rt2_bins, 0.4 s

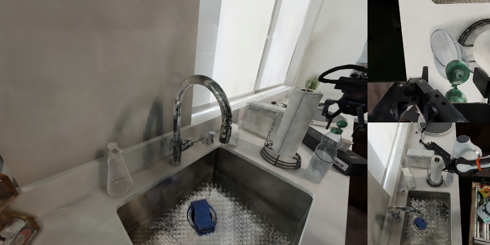R 345 -224 216, 0 -1 -100, 99 11 0, 62. Camera 271 487 434, 75 -52 -42, -55 -83 5

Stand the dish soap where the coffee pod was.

0 128 128 177 128 128 128 77
